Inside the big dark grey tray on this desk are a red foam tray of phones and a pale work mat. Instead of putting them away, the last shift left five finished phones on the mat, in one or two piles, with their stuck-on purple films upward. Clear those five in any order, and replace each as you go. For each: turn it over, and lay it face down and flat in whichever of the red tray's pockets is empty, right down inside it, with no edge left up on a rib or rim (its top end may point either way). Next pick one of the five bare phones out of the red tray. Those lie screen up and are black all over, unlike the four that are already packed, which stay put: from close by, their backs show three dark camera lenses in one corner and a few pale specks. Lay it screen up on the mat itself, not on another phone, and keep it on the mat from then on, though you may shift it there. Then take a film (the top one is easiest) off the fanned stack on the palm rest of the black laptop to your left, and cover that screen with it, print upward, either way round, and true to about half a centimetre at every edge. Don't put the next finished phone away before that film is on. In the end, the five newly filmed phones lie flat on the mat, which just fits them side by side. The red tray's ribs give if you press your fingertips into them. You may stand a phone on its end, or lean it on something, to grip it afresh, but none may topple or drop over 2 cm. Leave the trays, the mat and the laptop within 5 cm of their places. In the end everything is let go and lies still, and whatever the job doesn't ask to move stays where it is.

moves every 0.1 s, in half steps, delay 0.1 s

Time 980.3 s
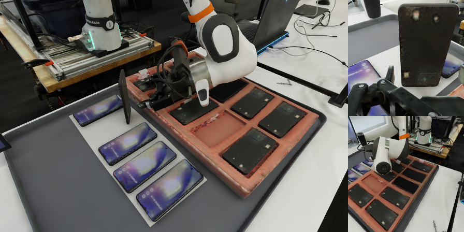C544 R474598370406534492492500600088e471492426

R469510501
R469512501
R469514501
R471514501
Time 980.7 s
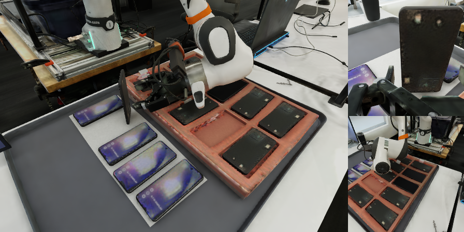C544 R471599369406532493492500600088e470492425

R473516500
R478514503
R478512503501498494500
R478512503501498494500
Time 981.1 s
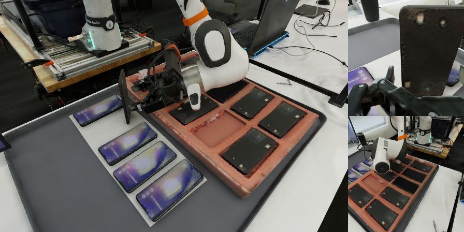C544 R469600369405532493493499600088e469492425

R480510503501498494500
R484510502501498494500
R488508503501498494500
R491506504501496494500
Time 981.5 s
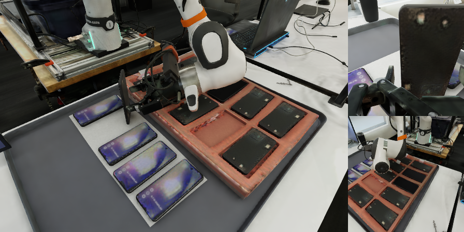C544 R468600369405531494493499600088e469492424

R493506504501496494500
R493506504501496494500
R491502504499498494500
R493498504
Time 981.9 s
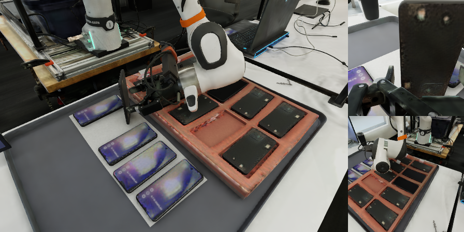C544 R467602369406533492492499600088e468491424

R495496503
R499496502
hold
R504500501
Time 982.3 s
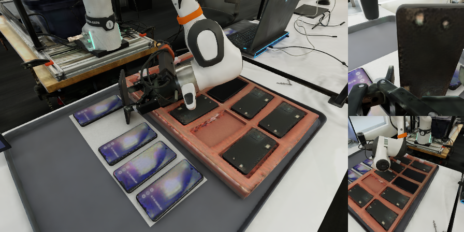C544 R466601369406534492491500600088e467490425

R504502501
R502504500
hold
hold
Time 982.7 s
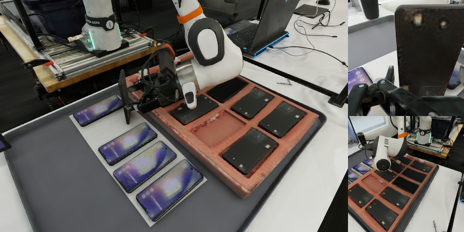C544 R467601370406534492491500600088e467489425

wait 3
R502502500500500500460
R502502500500500500460
R502502500500500500460
R502504500500500500469
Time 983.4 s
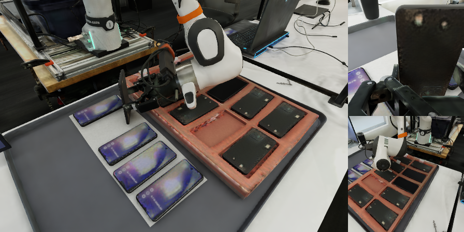C544 R467601369406534492491500600075e467489425

R502504500500500500469
R502504500502500500469
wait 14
R502484500
R502464500
R506422499501500498490
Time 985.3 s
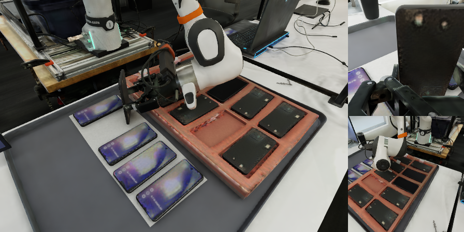C544 R467601369406534492491499600075e467489425

R512378497503498493490
R532368495506494482490
R546370495512492471490
R555408499516488461490
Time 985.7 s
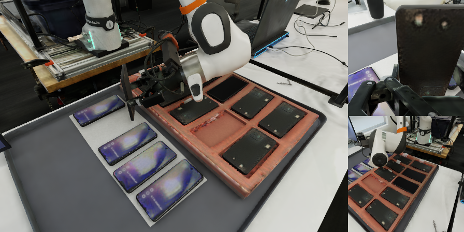C544 R475589366411545490487496599075e464482428

R557446499517486457490
R556476501519486457490
R554492502519486457490
R556496501519484457490
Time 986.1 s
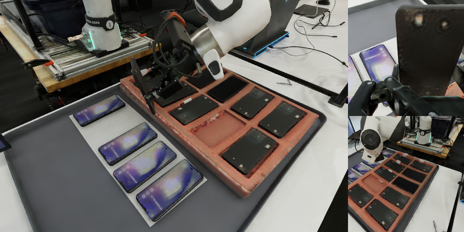C544 R486588363424564489479491597075e460476430

R558494501518484455490
R558492501518484455490
R558490503518484455490
R558490503519484457490
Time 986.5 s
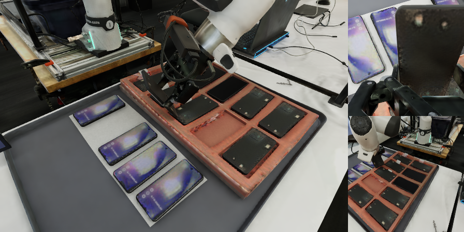C544 R498592360443582491469488594075e455474429

R560490502519484457490
R562492502519484457490
R564494501519484457490
R568498500519482457490
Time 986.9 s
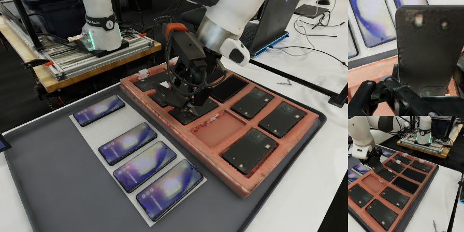C544 R511594357468595497457489590075e450474426

R571504498518482455490
R575508497520484454490
R577510494520484454490
R580510491520484454490
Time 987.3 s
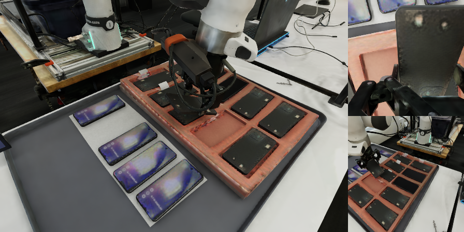C544 R521596356488599503449491585075e446477423

R584510491520482454490
R582510491520482454490
R576508492517484459490
R561504496513488468490
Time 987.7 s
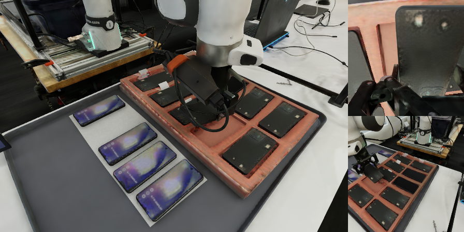C544 R532598353511599512441497580075e443483417

R548510501511490477490
R536514506509492486490
R531514509506494488490
R527512510504494491490
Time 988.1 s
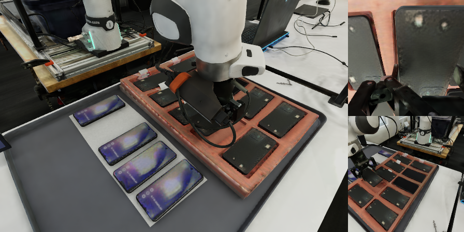C544 R537602351521596517438499579075e441490413

R523508511503494493490
R515506513503496497490
R511506514
R509506514
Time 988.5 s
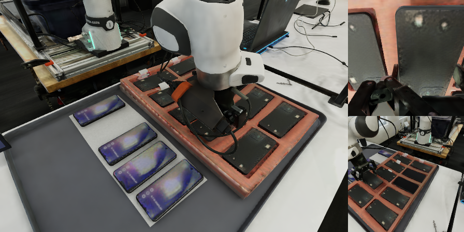C544 R538605351523595518438500578075e441493411

R509504514
R509500514
R509494514
R509492512
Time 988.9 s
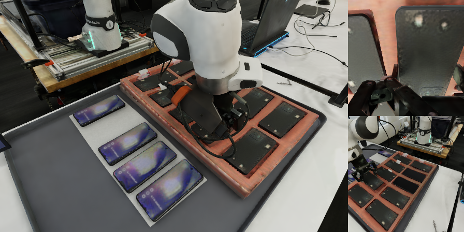C544 R539607351524595519438500578075e441495411

R509490512
R507490511
R502492508
R495494503
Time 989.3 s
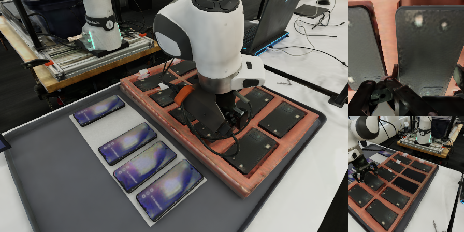C544 R541606353524595520437500577075e442494411

R490494500
R490496500
R490498502
R493502506
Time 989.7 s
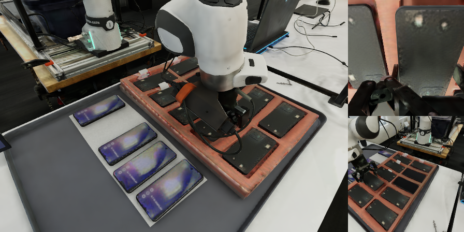C544 R540605352523596518437501577075e443493412

R494504510
R496504509
R498502509
R497498505
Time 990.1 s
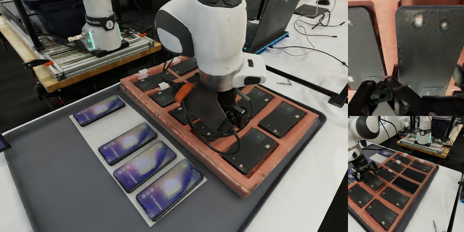C544 R540606353523596519436500577075e443493412

hold
hold
hold
hold
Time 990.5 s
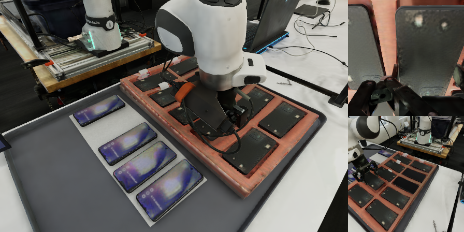C544 R540605353523596519436500577075e443493412

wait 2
R503508503
R505514505
R510516506
R511520504
R513522501
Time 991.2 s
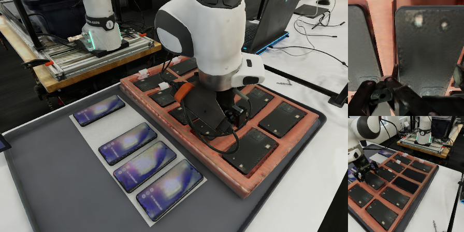C544 R539607354522596520436499577075e443493412

R514524497
R516524496
R517526494
R519526493
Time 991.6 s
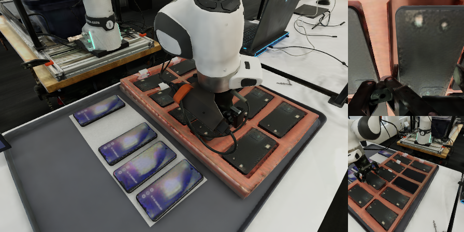C544 R538608355521596520436498577075e443493412

R521524493
R521520491497500495490
R522516491497500495490
R520514489497500495490
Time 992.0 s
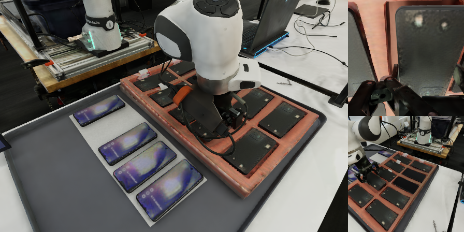C544 R538609355521596521436498577075e443494412

R520514489497500495490
R520514489497500495490
R519514492
R515510492
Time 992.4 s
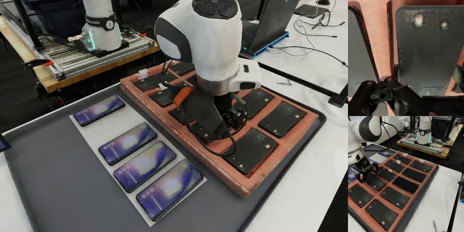C544 R540610355523595520436499577075e443494412

R510506491
R506500490
R502498491
R499498494
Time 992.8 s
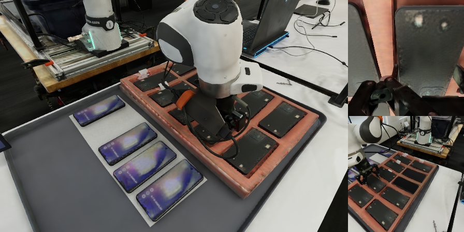C544 R541611354524595519436500577075e444496411

hold
R496500501
R497502503
R497502503
R497500503
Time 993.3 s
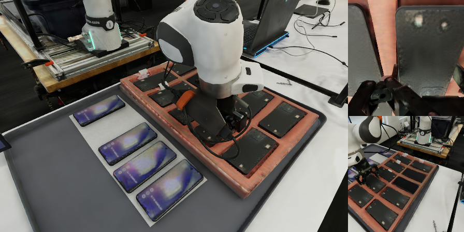C544 R541611354524595519436501577075e444496411

R497500503
R497500503
R497500503
R497500503
R497498503500500502514
R499498502500500502505
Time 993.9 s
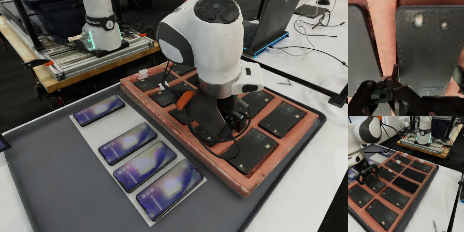C544 R541611354524595519436501577075e444496411

R499498502500500502505
hold
hold
hold
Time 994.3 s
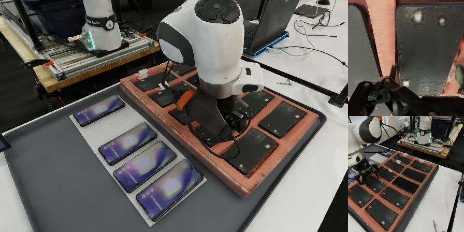C544 R541611354523595519436500577080e444496411

hold
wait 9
R498492500
R497484503
R499466506498500500507
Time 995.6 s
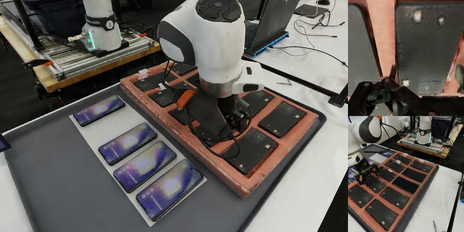C544 R541610354523595519436500577080e444495412

R503450514498500500507
R515452556495498505505
R525460599492498510500
R532476636489496515500
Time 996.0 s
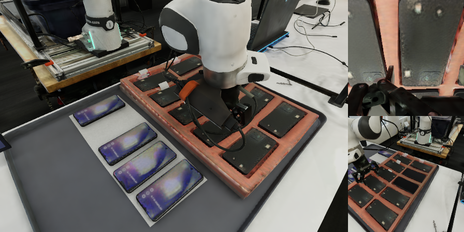C544 R544603360519597517436499576087e447489415

R536490654483494516500
R534498654479494517500
R527502650479494517500
R523502641479496517500
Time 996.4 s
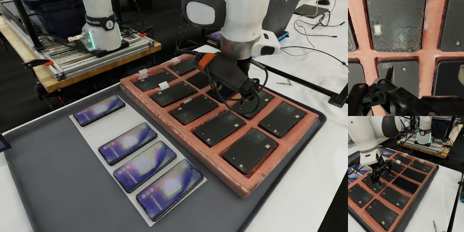C544 R551603380510599511433498574087e453481423

R521500633481496515500
R516502611482496510500
R513508591485496508500
R503518555490498502500
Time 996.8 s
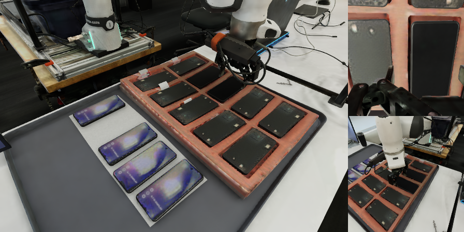C544 R556603399500600503432498573087e460475431

R498528527494500499500
R494526508
R496520501
R501514504501498494500
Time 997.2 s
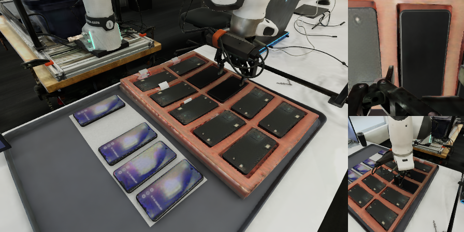C544 R555605401498600500432498573087e463474434

R506510509501498494500
R507510511501498494500
R507510513501498494500
R505510511501498494500
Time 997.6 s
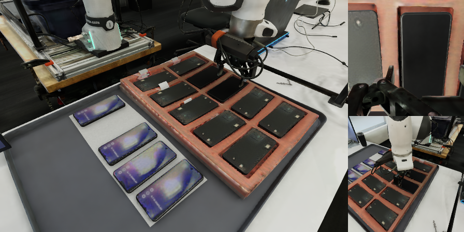C544 R555605401499600500432499573087e462474434

R502506508
R499504504
hold
R497498497
